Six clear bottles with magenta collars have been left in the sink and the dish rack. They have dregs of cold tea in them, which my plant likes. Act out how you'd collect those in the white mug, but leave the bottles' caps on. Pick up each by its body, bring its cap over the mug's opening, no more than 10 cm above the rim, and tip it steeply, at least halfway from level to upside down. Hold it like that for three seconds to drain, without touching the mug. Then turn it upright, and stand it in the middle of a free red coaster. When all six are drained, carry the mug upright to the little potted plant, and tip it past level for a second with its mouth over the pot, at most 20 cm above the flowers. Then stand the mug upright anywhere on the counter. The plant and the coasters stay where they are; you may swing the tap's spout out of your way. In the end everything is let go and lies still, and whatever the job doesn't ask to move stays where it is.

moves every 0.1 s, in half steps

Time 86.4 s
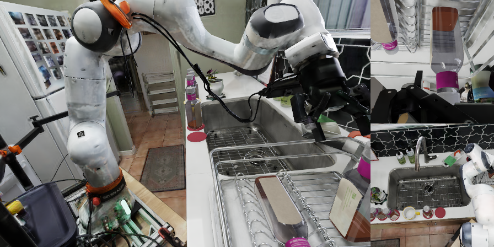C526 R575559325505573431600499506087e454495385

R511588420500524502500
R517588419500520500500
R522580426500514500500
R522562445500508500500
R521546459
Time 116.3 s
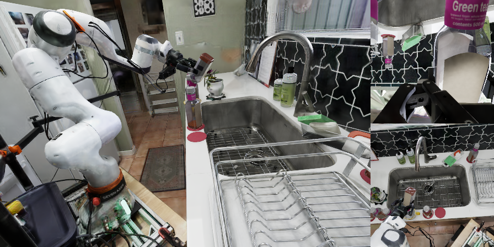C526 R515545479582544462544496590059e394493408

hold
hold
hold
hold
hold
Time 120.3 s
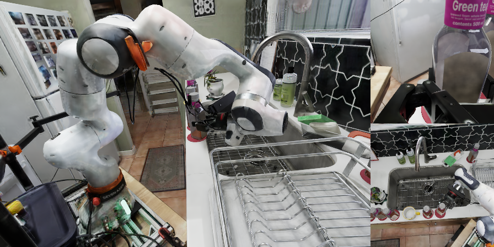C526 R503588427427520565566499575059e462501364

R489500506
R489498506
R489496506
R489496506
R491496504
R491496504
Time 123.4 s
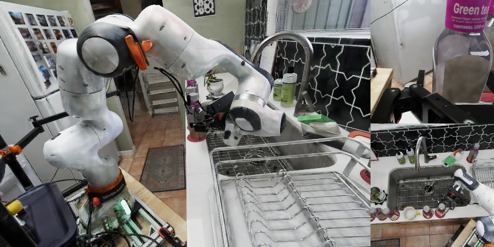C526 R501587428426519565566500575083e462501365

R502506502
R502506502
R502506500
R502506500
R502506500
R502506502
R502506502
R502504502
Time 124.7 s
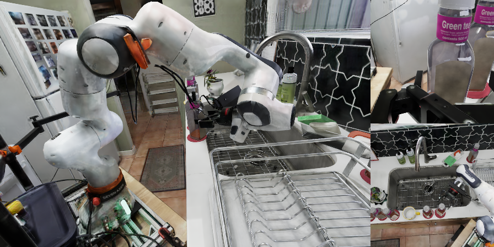C526 R508581425427521565566499575087e462501365

R549418501492488477500
R534426548482476459500
R519432590475466444500
R511432628468454427500
R508430649463450415500
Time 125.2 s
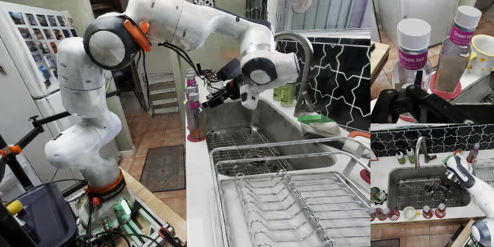C526 R516569439428547550551489585087e459498373

R503430654464446407500
R503430650465444403500
R490452638468444406500
R479474632469444412500
R457506626470446418460
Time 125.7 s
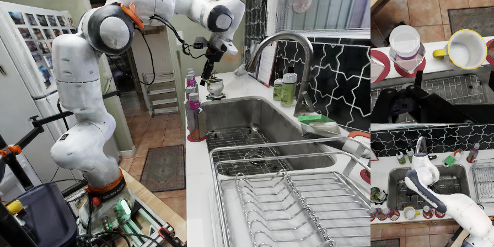C526 R513558471458590513509490599086e447492390

R443530627471446422460
R429546618473448424460
R421556609475450425467
R432564580479458435476
R447570555483464444485
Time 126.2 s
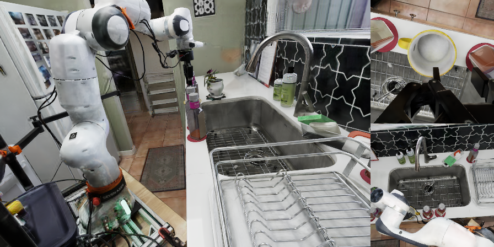C526 R497566498501600493477507597044e437491399

R478570521488476461494
R500568498491484475500
R513546483495492485500
R517526480496496491500
R513510483497496493500
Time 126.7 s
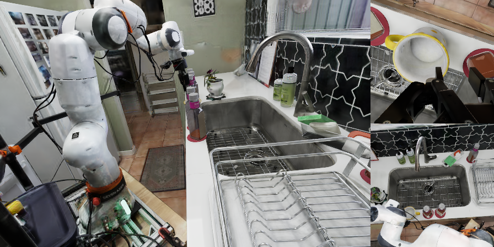C526 R494575501513599490471514595041e435490400

R511502486497496494500
R510502488499496494500
R510502488499496494500
R508502486497496494500
R506500487
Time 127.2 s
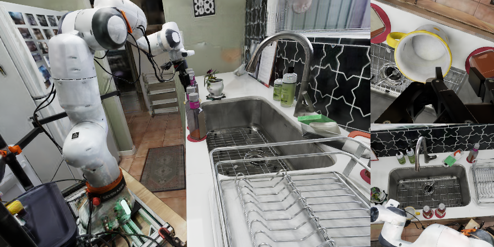C526 R495576500515598490470514594041e435490400

R502498491
R499496496
hold
hold
hold
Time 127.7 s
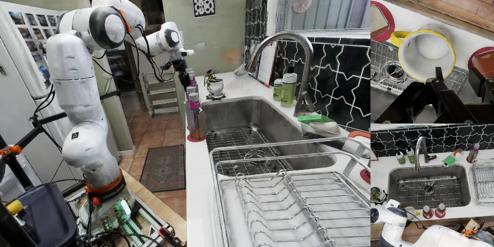C526 R496575499517598489469516594041e433490400

hold
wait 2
R498516498502490502500
R495528495502478502500
R491560487502468500500
R490582482500462500500
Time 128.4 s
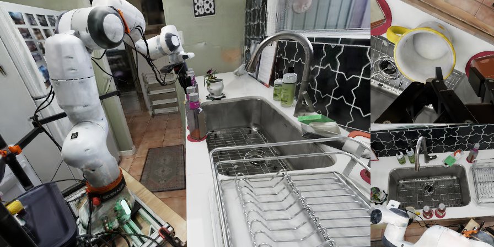C526 R496581499518598492458515590041e433490399

R490586482500472500500
R495580483500482500500
R502560487500492498500
R507546493
R506528499
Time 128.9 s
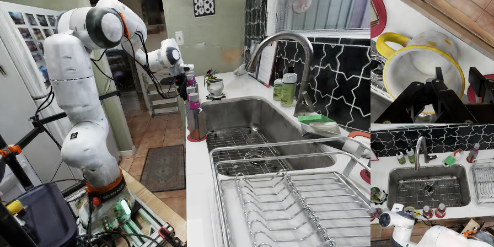C526 R495594496519598493449516585041e433489399

R505516505
R503508507
R504504509
R504504509502502502460
R504504509502502502460
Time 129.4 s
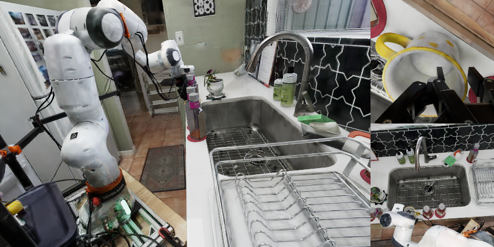C526 R495595496519598494449516584034e433489399

R502504508500502502461
R500504508500500502471
R500502508500500500480
R499498506500500500489
R499498504500502500491
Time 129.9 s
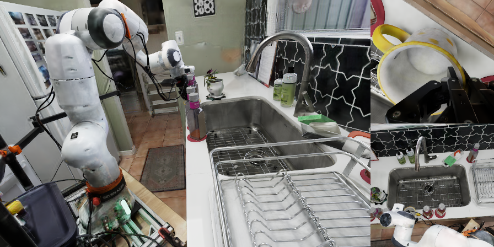C526 R496595496519598494449515584009e434490399

R499498504500502500491
R498498502500502500491
R498498502
R500500500
hold
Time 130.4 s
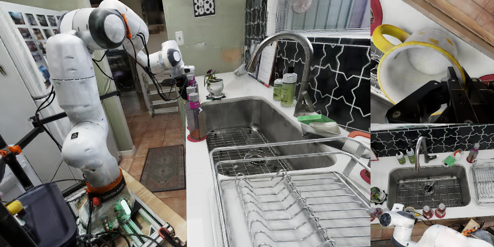C526 R496595497519598494449515585009e434490399

hold
R500480498
R500460498
R500424498498498500491
R499392496498496500491
R497350494498488502491
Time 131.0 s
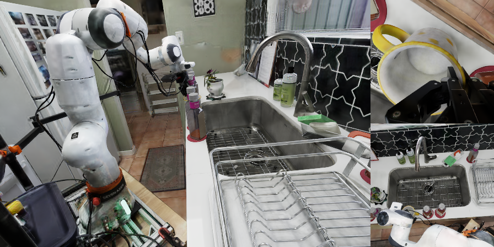C526 R497590498519598494450515585009e434490399

R497320493498480500491
R504302497496466501491
R509298502496456501491
R526314519497440505491
R542332539496428509491
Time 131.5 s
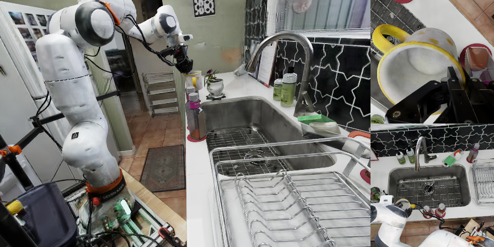C526 R500554500522597495431519570009e429489398

R561366564498418511491
R576394585500412512491
R586428610506406511491
R589448625512404512491
R583466637513404504491
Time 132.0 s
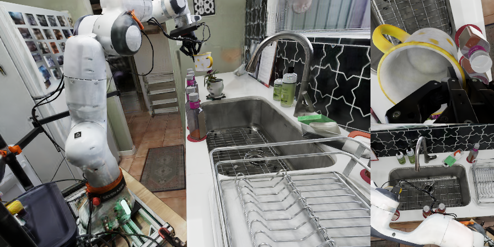C526 R513537515519598507404516524009e444497407

R578474640514406497491
R568482629505410483491
R562486618498414470491
R555484595487422456491
R551480576478430447491
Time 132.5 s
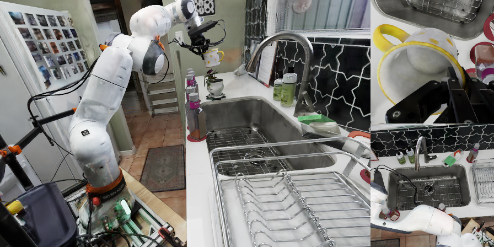C526 R525539536528595514409531473009e454513424

R547470556468440439491
R548464546463446434491
R546460536458452431491
R546458530454456431491
R547458521450462430491
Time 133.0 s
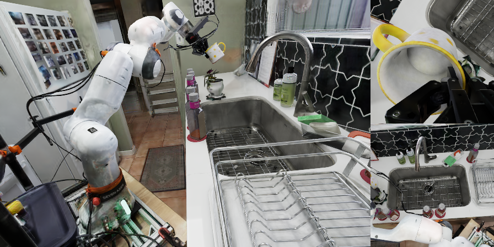C526 R533537543562579502439549439009e448519434

R548460515448466429491
R545462512444470429491
R542462508441474428491
R540460505439478428491
R535460503437482429491
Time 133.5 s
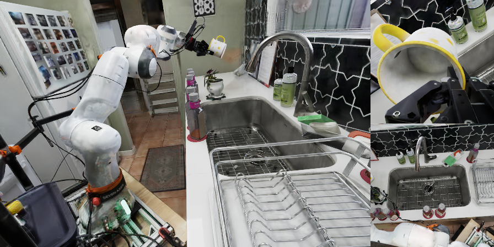C526 R540533545591541489470544415009e443520438

R531462502438486431491
R529466503440490432491
R527472503445494439491
R522476500451496446491
R518480497459500459491
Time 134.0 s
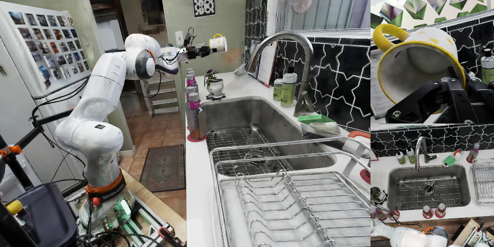C526 R545529547599496487488522403009e441523442

R513482493469502467491
R508482490480502479491
R504484489486502489491
R504486489491502496491
R504486487494502499491
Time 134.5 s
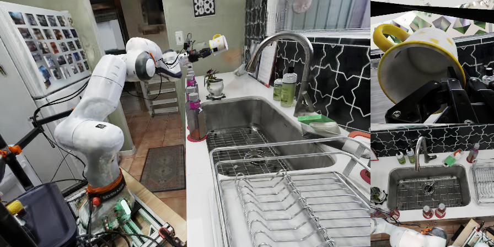C526 R546528548598483487490515402009e440525443

R504488487494502499491
R504488487494502499491
R504490489494502501491
R502492491
R501494494
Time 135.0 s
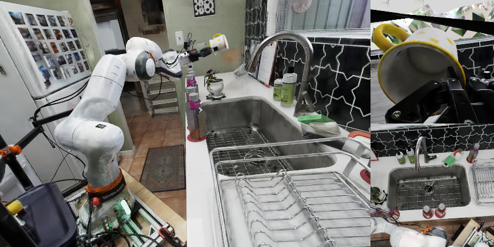C526 R546527547598482487489513401009e440525443

R499498494
R499502496
R501504496
R502506498
R502506500
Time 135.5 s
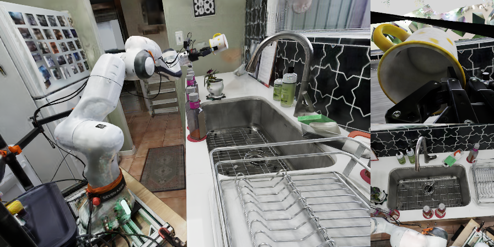C526 R546527546598482487489511401009e440524442

R502504500
R502504502
hold
hold
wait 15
R498504498506500509491
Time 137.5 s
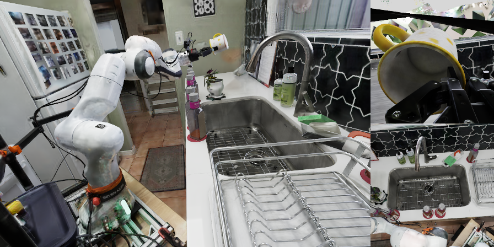C526 R546527546598483487489512401009e440524442

R495506495514498520491
R488508490525498536491
R483506485536498548491
R476504480544500559491
R472504479549502566491
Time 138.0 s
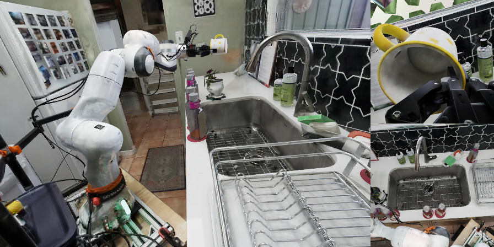C526 R544530544598515486483528406009e441520439

R467508478554504569491
R468512480554506569491
R468516480554510567491
R468520482556514567491
R466522482556518567491
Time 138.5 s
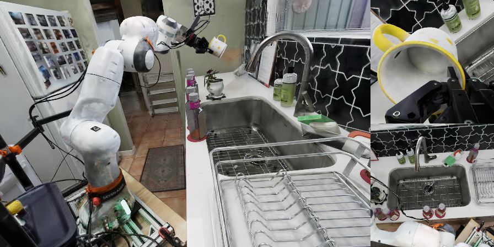C526 R538531541582557494462547420009e444513432

R464522481554520567491
R461520477552526567491
R460520473549530566491
R454522464545540565491
R451526457541546565491
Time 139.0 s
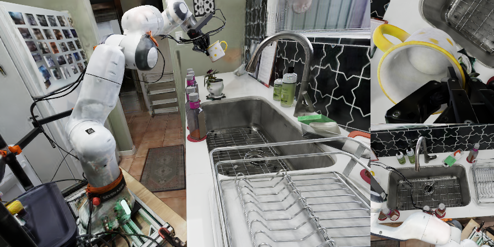C526 R531534537546588513426546451009e449509424

R444536440532556561491
R436546423522564559491
R425562396509574547491
R417574377499580539491
R410586361490584524491
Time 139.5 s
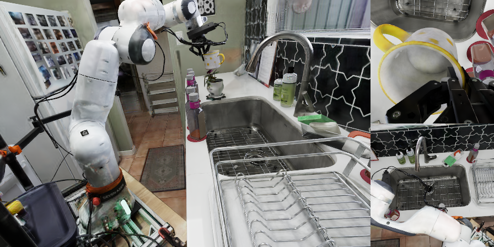C526 R524539528521596517403523491009e450504415

R406594349486584511491
R405608347484580501491
R403620348487574494491
R401638356493564495491
R400648364497556496491
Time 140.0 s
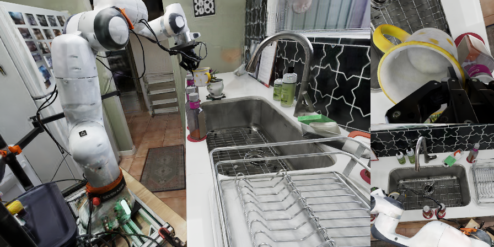C526 R506559510520598504409517539009e434491402

R407650379500546498491
R416644394502538500491
R437626414502528500491
R454608429502520500491
R471584445500514500491
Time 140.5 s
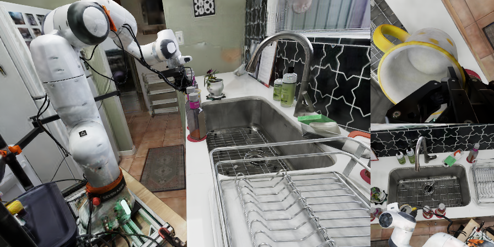C526 R493584499519598503418515556009e424487396

R481568457500508500491
R489550465
R494540471
R497526474
R497518476
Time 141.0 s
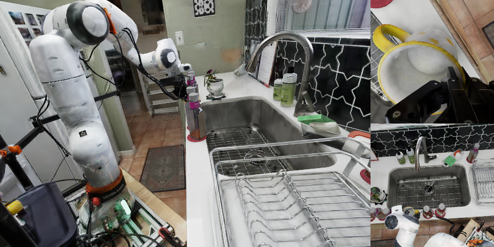C526 R492592497519598504420513558009e424487396

R498512478
R500510478
R500508478
R500508478
R498506480
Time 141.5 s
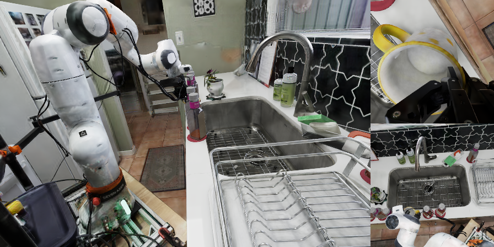C526 R492593495518598503420513559009e424487396

R499502484
R498498490
R499494494
R499494496
R500496498
